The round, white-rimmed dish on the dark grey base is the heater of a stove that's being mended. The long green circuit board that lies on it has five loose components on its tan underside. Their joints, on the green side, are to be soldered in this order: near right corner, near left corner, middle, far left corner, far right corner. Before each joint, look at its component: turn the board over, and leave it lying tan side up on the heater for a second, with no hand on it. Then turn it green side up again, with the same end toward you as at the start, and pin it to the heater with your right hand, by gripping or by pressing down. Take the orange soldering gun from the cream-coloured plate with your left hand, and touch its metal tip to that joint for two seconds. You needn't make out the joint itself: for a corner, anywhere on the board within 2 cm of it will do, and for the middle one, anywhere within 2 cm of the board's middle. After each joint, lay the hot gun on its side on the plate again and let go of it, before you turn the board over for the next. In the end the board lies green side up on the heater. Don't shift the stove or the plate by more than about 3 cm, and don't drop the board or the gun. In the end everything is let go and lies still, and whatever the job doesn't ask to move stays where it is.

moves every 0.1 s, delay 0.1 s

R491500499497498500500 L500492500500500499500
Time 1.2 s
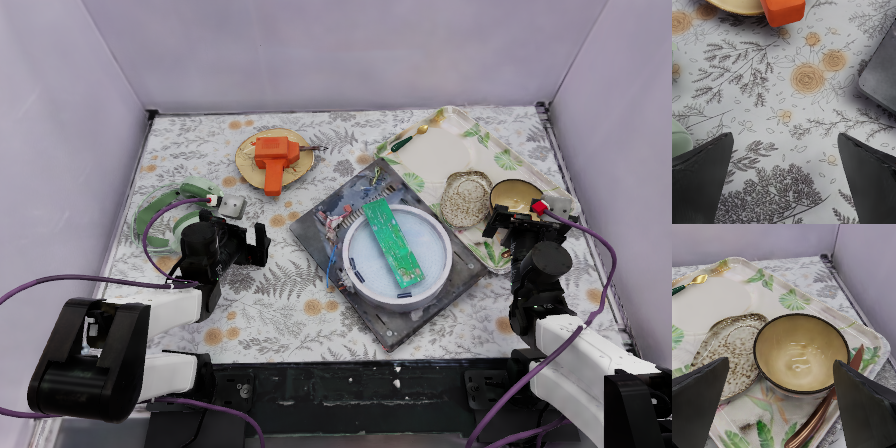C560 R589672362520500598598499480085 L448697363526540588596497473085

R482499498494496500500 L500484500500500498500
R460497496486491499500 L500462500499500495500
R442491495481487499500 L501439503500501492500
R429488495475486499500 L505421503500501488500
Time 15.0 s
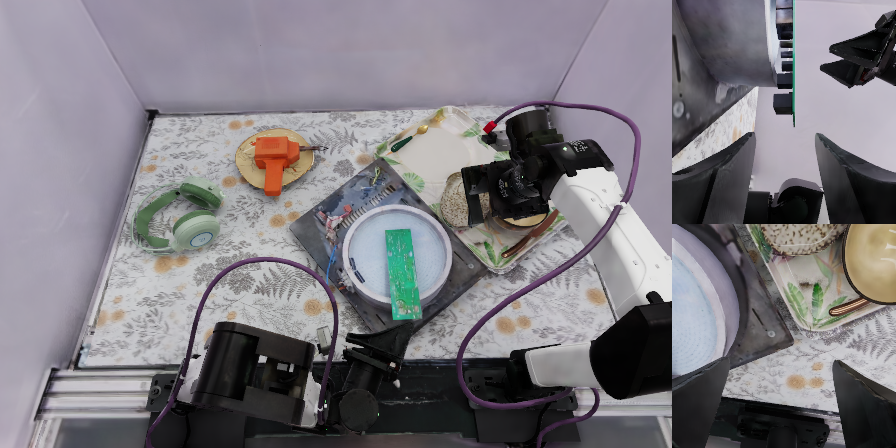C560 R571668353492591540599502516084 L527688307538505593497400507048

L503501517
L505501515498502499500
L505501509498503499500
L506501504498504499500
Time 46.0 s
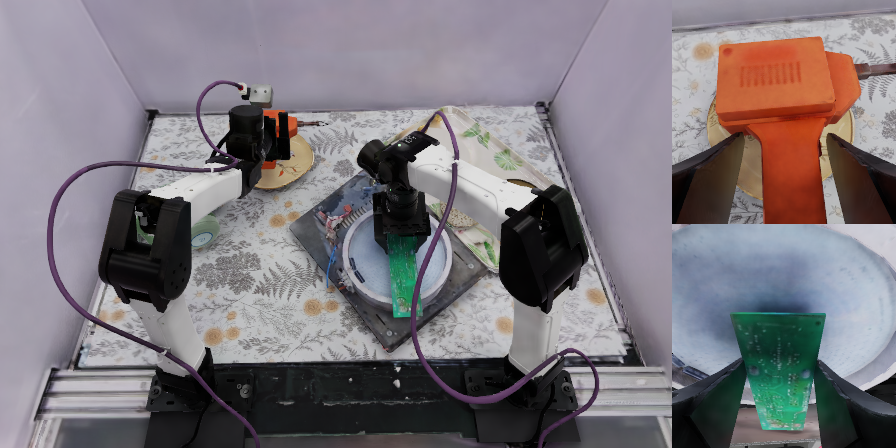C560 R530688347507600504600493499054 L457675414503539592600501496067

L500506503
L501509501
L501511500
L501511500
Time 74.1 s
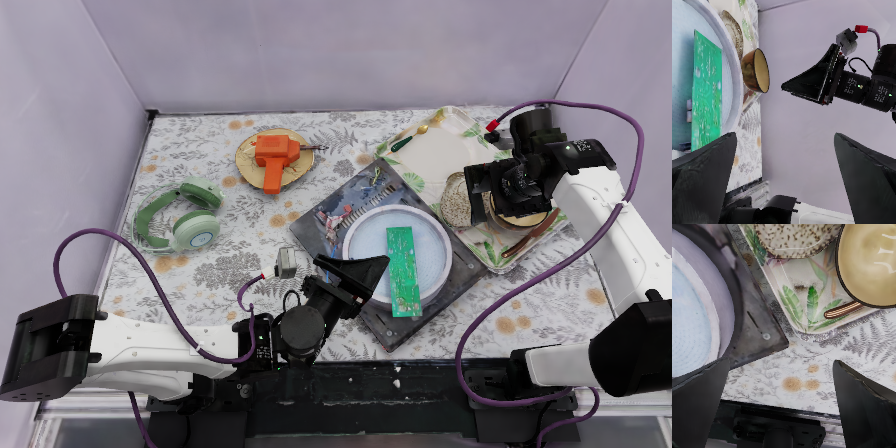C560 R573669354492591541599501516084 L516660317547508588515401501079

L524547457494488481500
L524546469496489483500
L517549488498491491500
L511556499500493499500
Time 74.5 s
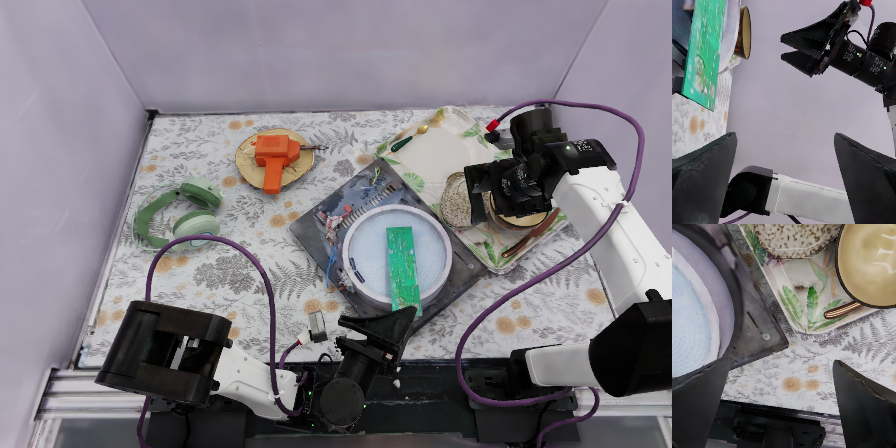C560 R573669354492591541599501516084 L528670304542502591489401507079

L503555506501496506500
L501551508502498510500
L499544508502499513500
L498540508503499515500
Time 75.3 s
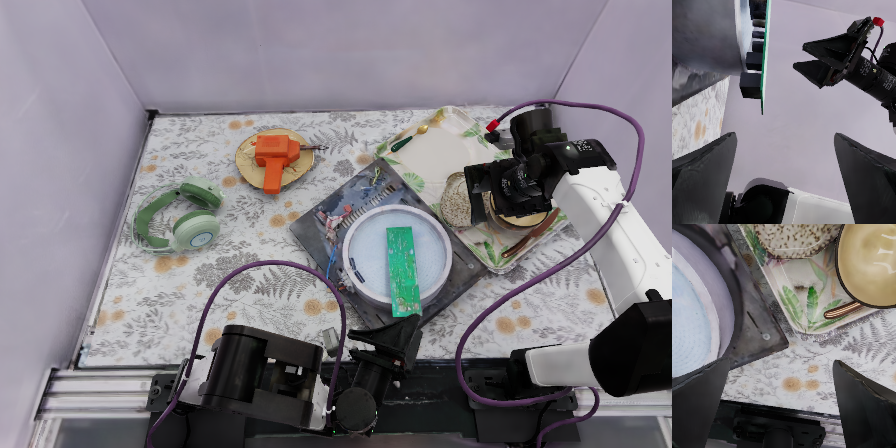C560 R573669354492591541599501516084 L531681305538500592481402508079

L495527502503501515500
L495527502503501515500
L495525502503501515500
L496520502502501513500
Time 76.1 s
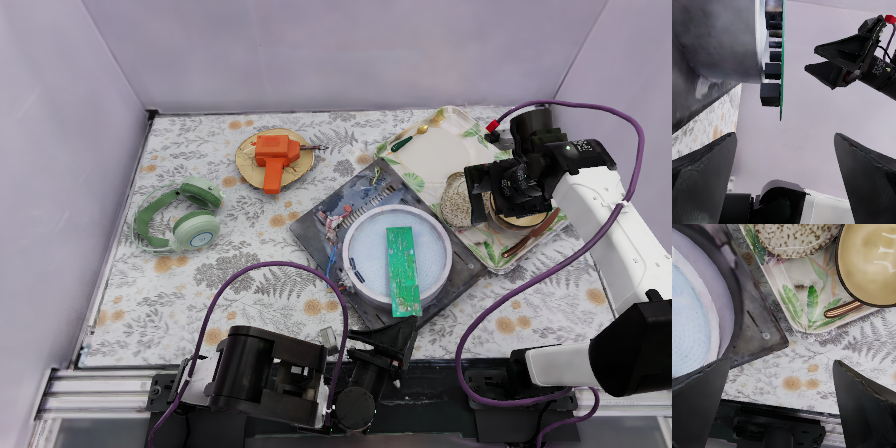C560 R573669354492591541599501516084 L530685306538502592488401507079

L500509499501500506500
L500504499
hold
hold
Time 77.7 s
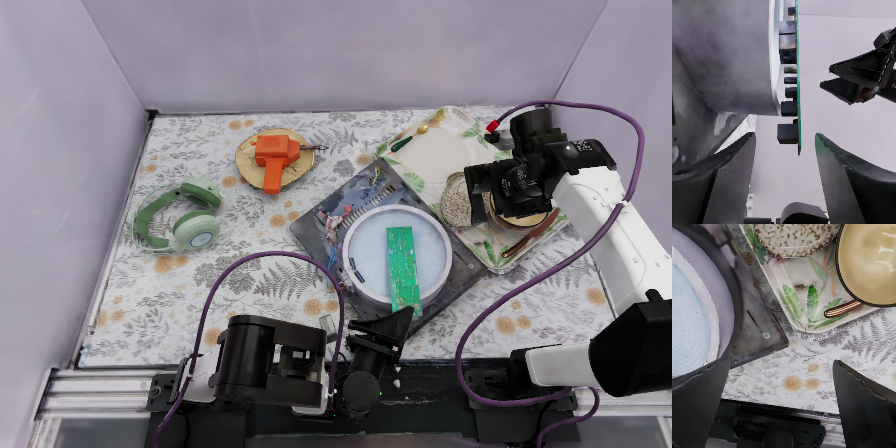C560 R573669354492591541599501516084 L528689314535504594497400506048

L500497503499500497500
L500496501499500497500
L500496501499500497500
L500496501499500497500
L500496501499500497500
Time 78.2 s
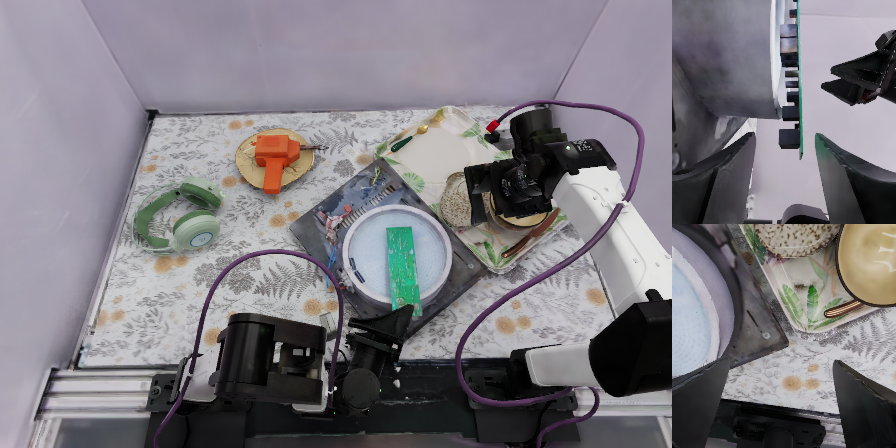C560 R573669354492591541599501516084 L529689314535504594497400506048

L500496501499500497500
L500496501
L500496501
L500496501
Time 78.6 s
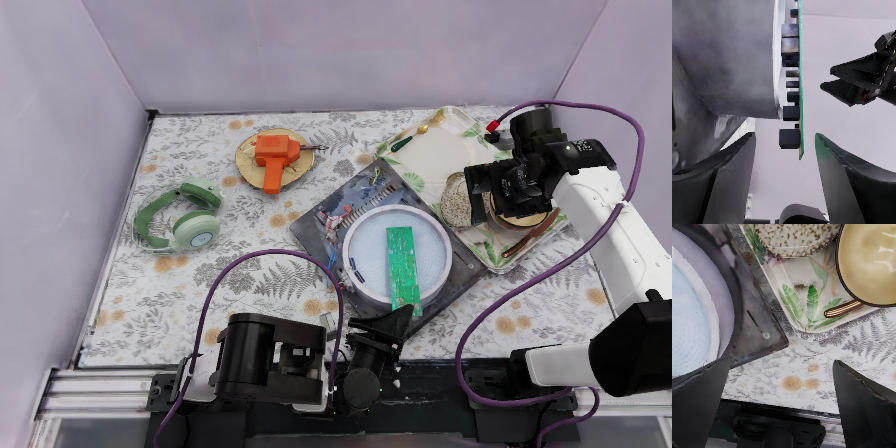C560 R573669354492591541599501516084 L529689314535505594495400507048

L500496501
L500497500
L500497500
hold
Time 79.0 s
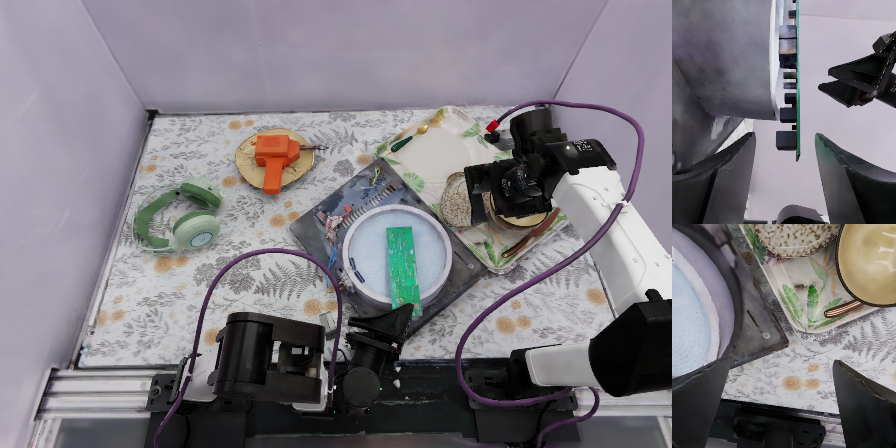C560 R573669354492591540599501516084 L529688315535505594494400507048

hold
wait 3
L500500500501500500460
L500500500501500500460
L500500500501500500463
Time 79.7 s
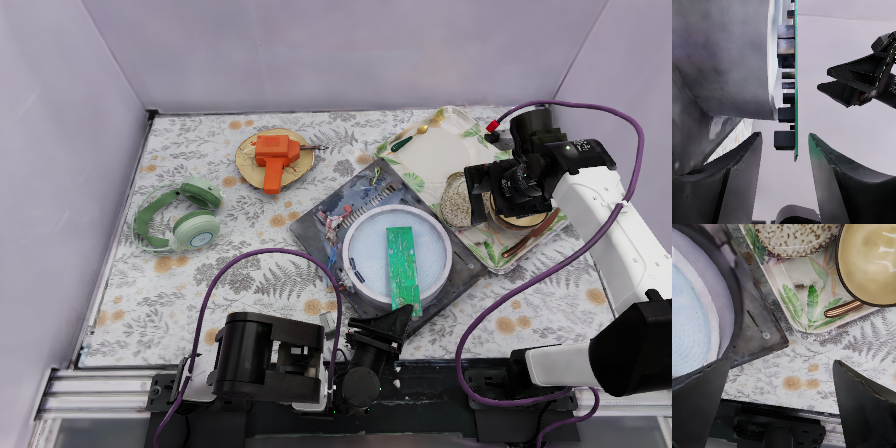C560 R573669354492591540599501516084 L529688315535504594494400507017

L500501500500500501484
L500502500500500501484
L500502500500500501484
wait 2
L500496500501500500490
L500489500
L498479500506500507490
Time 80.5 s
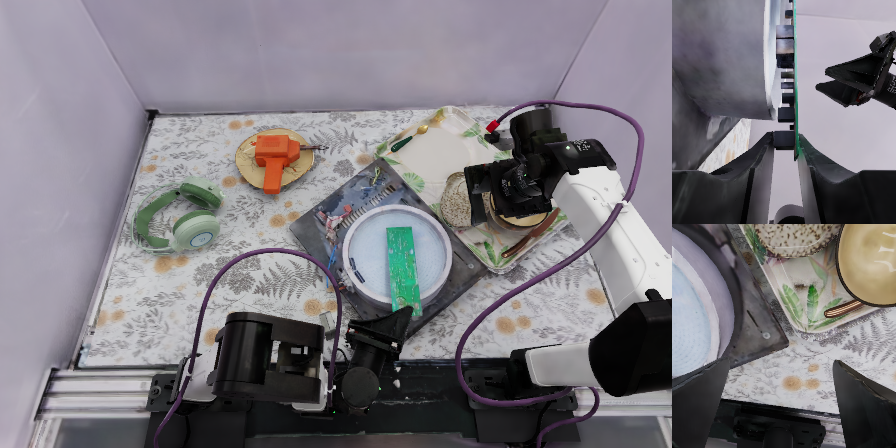C560 R573669354492591540599501516084 L529688315535504594495400506017

L496468501510500513490
L492465502518500531490
L489467503524500547490
L486479504528500563490
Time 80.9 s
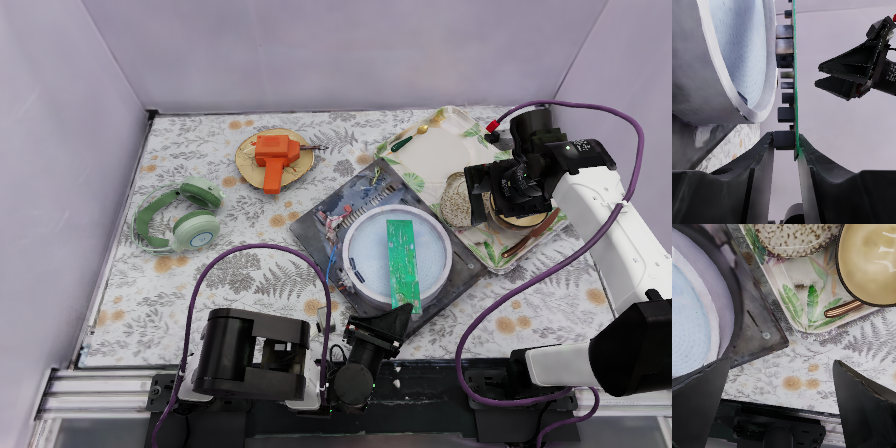C560 R573669354492591540599501516084 L527680315535500594516401494017

L484489505531500574490
L484498505533500581490
L483504505534500585490
L482505505534500587490
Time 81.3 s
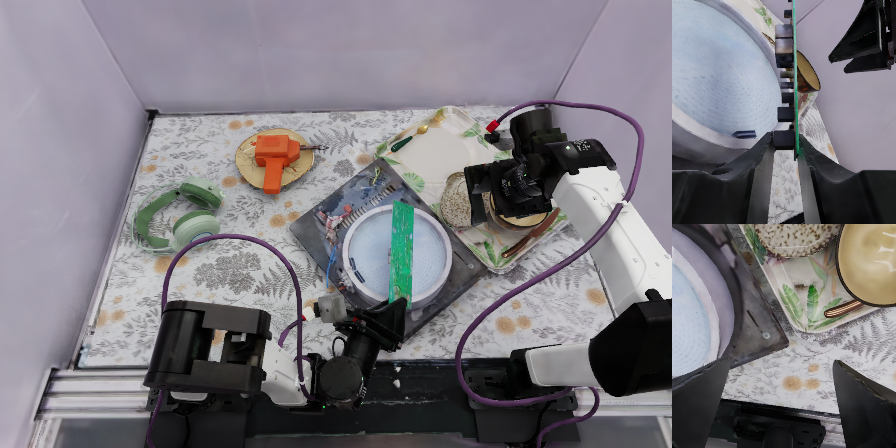C560 R573669354492591540599501516084 L522676316535497594572438471017

L482503504535500587490
L483498503535500585490
L484494503535501584490
L485493502535501583490
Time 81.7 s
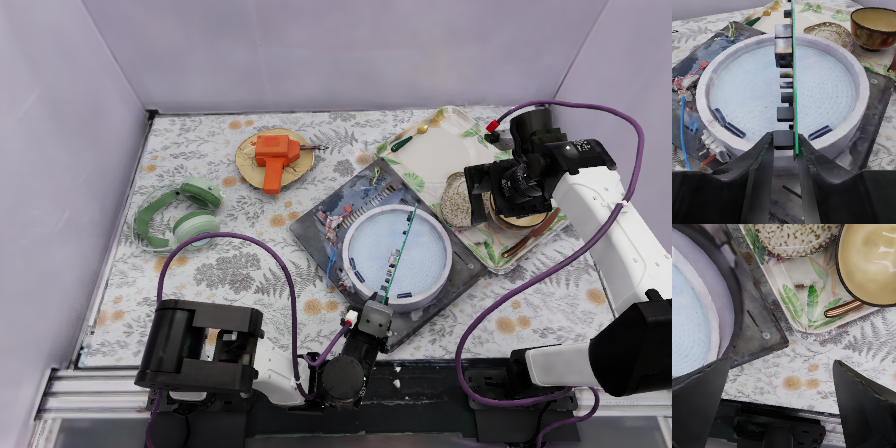C560 R573669354492591540599501516084 L516678318536497593592519465017

L487494501535502583490
L488500500534502581490
L489506500533502579490
L491511499526503564490
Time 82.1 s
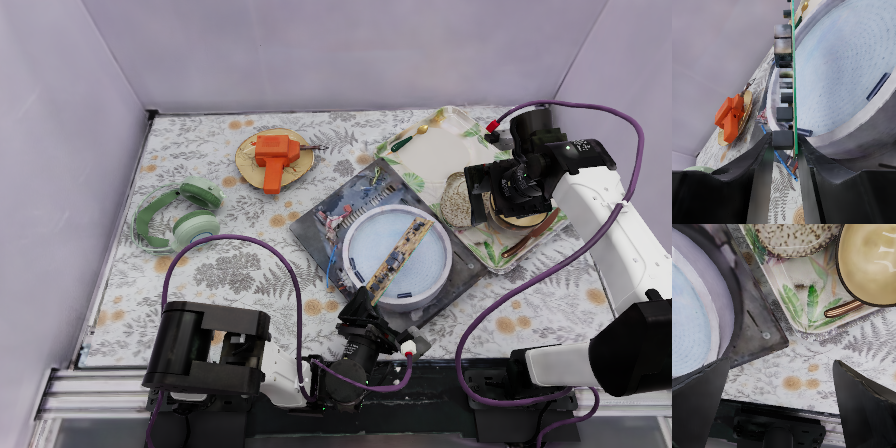C560 R573669354492591540599501516084 L512679319539498592547587482017

L494514498520503550490
L499513497511503528490
L502513497505503514490
L503511496501502504490
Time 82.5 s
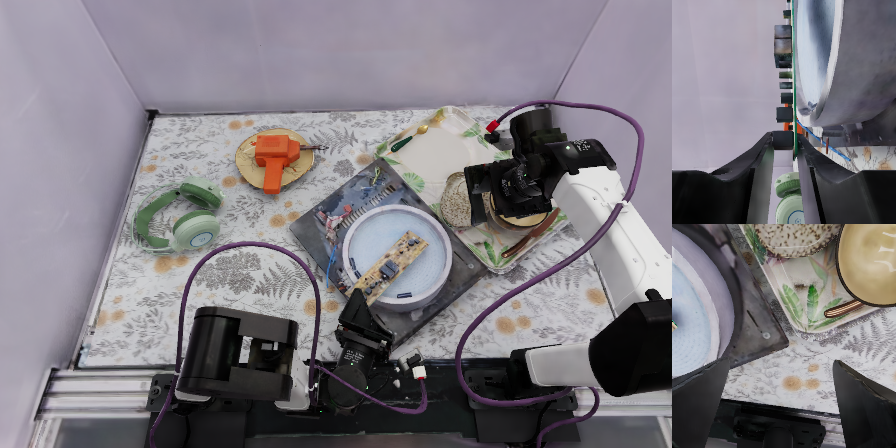C560 R573669354492591540599501516084 L509685320540502592504600496017

L503509496
L503506497499502498490
L504503497499502497490
L503502496499502497490
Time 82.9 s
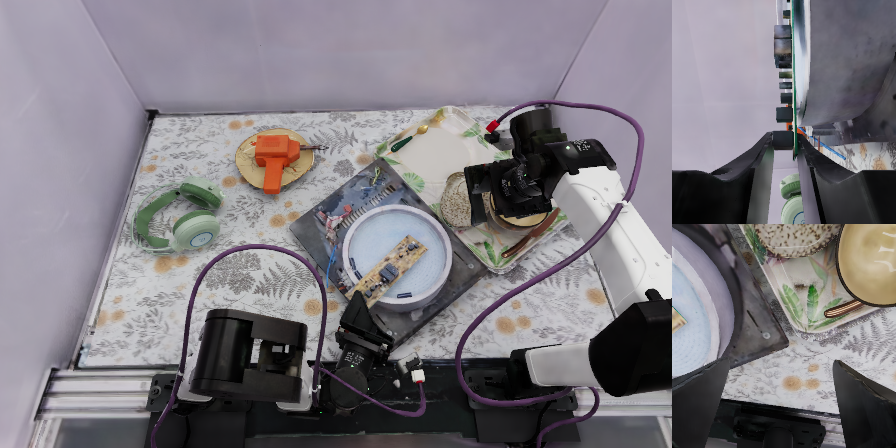C560 R573669354492591540599501516084 L510687320541503591501600496017

L503502497499501497490
L503502497499501497490
L503502497499501497490
L503502497499501497490
L502501497499501497490
L502501498
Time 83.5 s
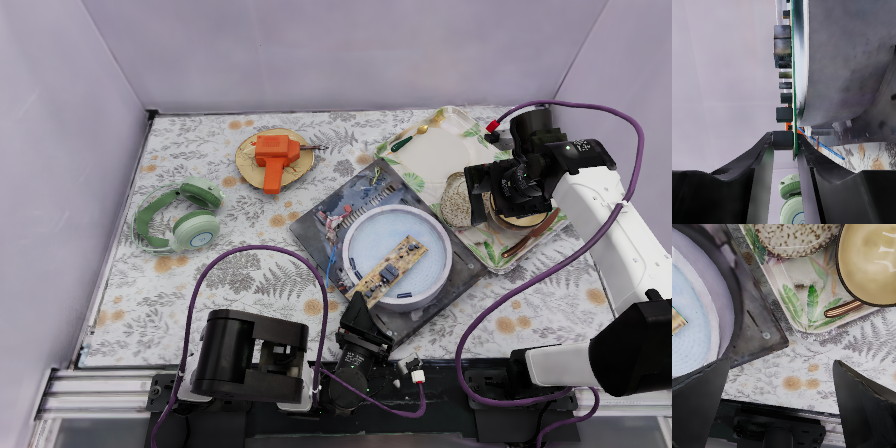C560 R573669354492591540599501516084 L510687319541503591502600496017

L502500499
hold
hold
hold
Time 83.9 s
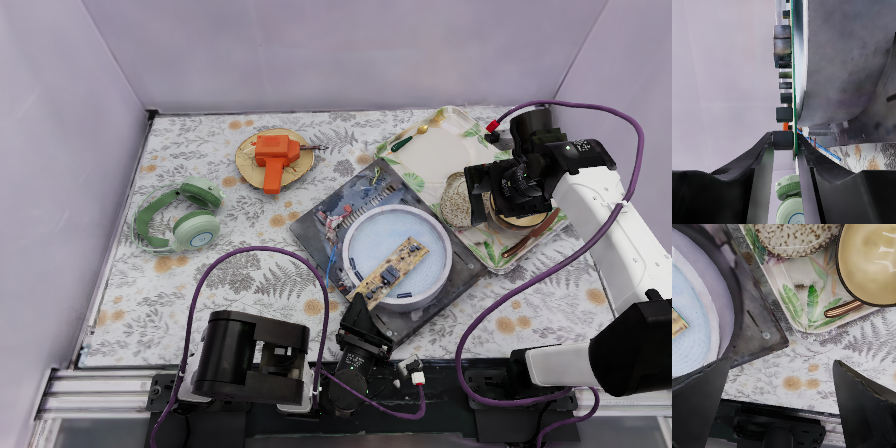C560 R573669354492591540599501516084 L510688319542503591504600495017

L501499500500500500536
L501499500500500500536
L501499500500500500533
hold
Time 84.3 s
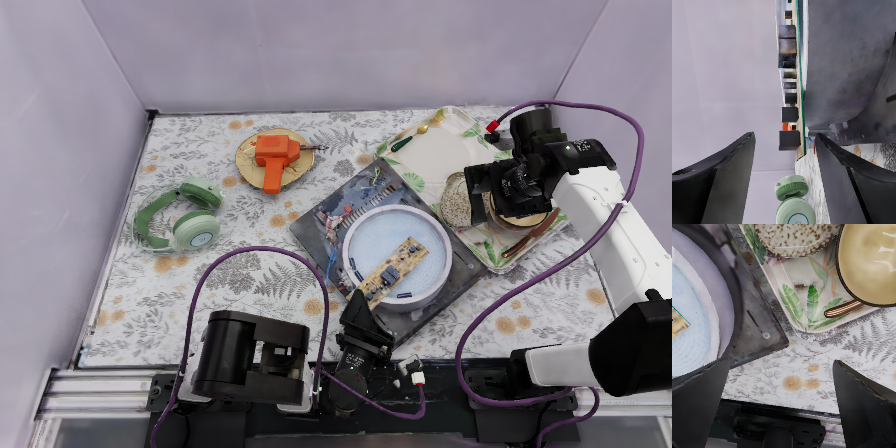C560 R573669354492591540599501516084 L510688319542503591504600495052

hold
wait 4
L498500497
L496500494500499500500
L492500489501498500500
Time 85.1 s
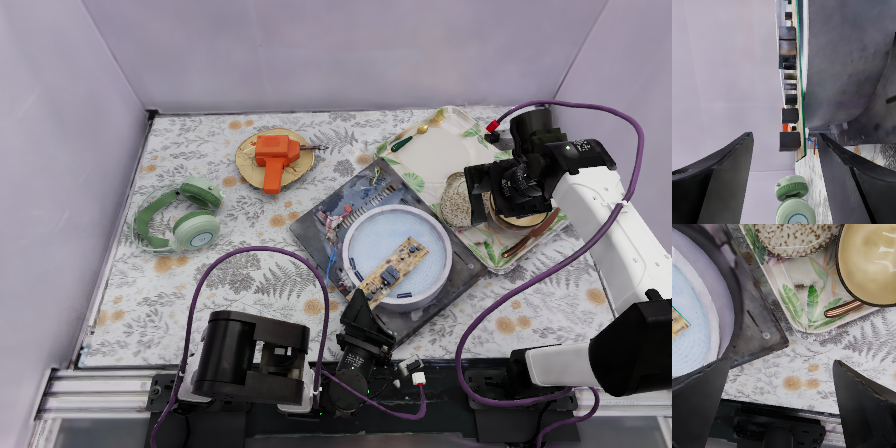C560 R573669354492591540599501516084 L511688318543503590504600495052

L488500486501496500500
L484500486501495500500
L481500488501494500500
L481500493501494500500
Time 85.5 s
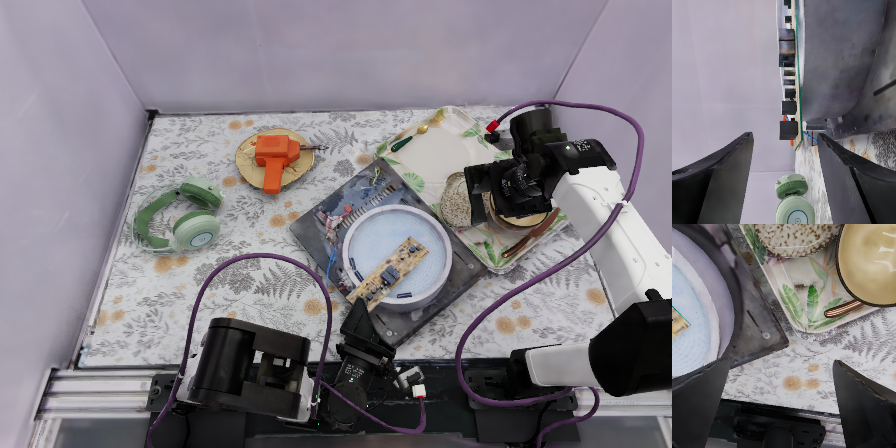C560 R573669354492591540599501516084 L510687313543502590505600496052

L481500496501494501500
L483500500501494501500
L486500501500495500500
L488500502500496500500
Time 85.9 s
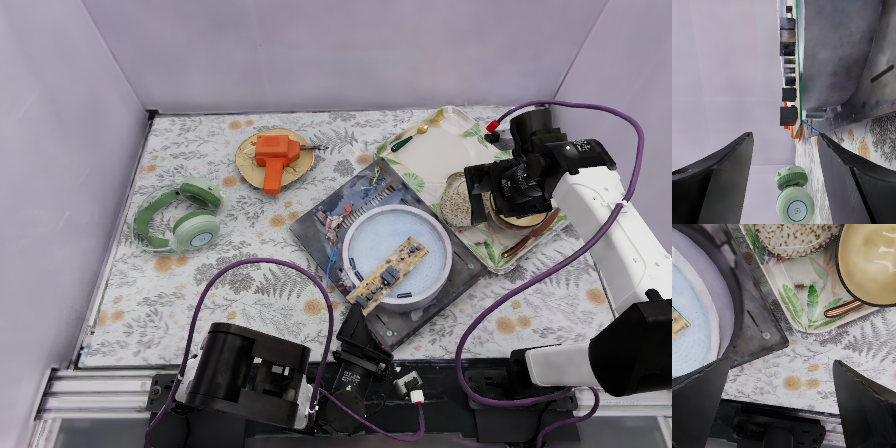C560 R573669354492591540599501516084 L508687312541501591505600496052

L489500501500497501500
L490500501
L490499501
L491498501
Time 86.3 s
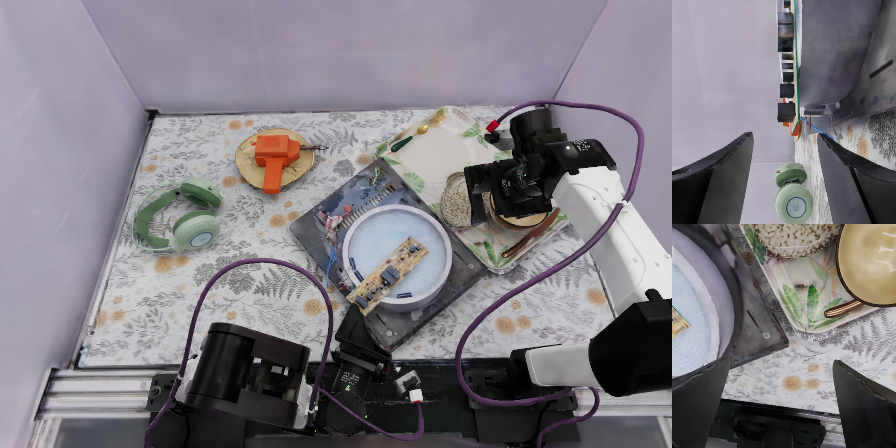C560 R573669354492591540599501516084 L507688312540502592504600496052

L494498501
L497499501
hold
hold
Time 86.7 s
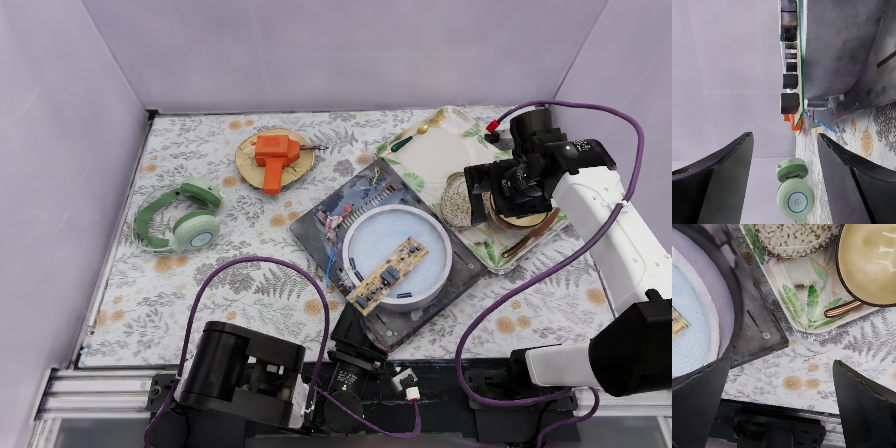C560 R573669354492591540599501516084 L506687312538502592505600496052

hold
L502501503
L505501505500502501500
L509501510500504501500
L514501514500506501500
L515501517500506502500
L516501516500507502500
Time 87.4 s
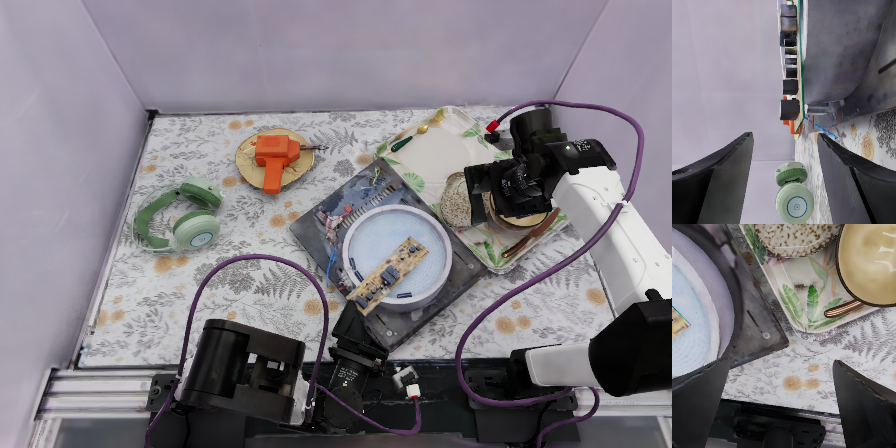C560 R573669354492591540599501516084 L507687315540502592505600496052

L515501512500507503500
L515501508500506502500
L512501505501505502500
L510500503501504502500
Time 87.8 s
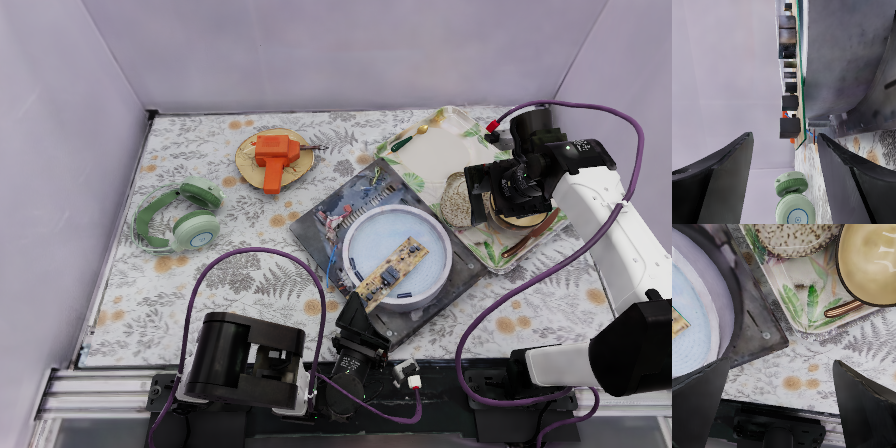C560 R573669354492591540599501516084 L509688318542503591504600495052

L508500503501503502500
L507500503
L507500503
L506500503
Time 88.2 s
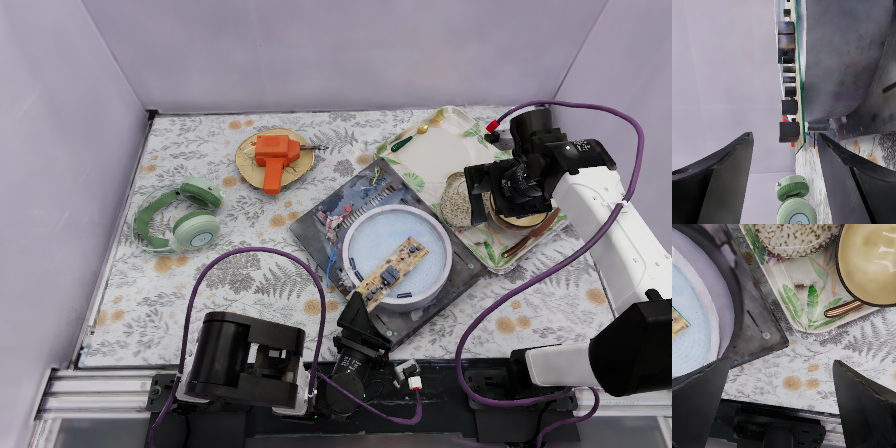C560 R573669354492591540599501516084 L509688318544503590503600495052

L506500502
L505500501
L505500500
L503500500
